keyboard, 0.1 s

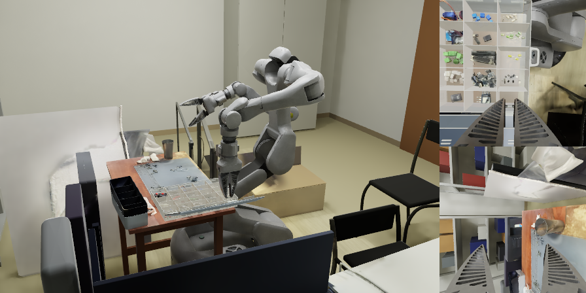R -185 568 2057, -87 38 -32, 34 93 15, 119. L 36 756 1484, -1 100 -1, 91 1 41, 17. Camera 809, 0 34 94, 100 0 0

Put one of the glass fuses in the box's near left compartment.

L> a2 f4 s1 x12
